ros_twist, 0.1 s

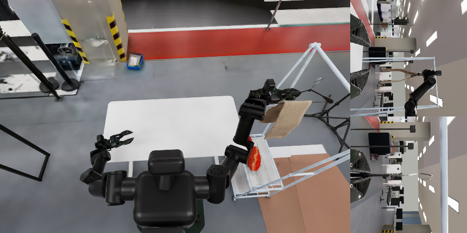R 467 -732 616, 2 -99 11, -100 -2 1, 5. L 414 256 224, 22 -94 26, -97 -23 0, 40. Camera -141 -40 1411, 51 -1 -86, -2 -100 0

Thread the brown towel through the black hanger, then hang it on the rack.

right_twist: {linear: {x: -0.001, y: 0.001, z: 0.004}, angular: {x: 0.00, y: 0.00, z: 0.00}}
right_gripper: {position: 0.000}
left_twist: {linear: {x: 0.000, y: 0.000, z: 0.000}, angular: {x: 0.00, y: 0.00, z: 0.00}}
left_gripper: {position: 0.040}
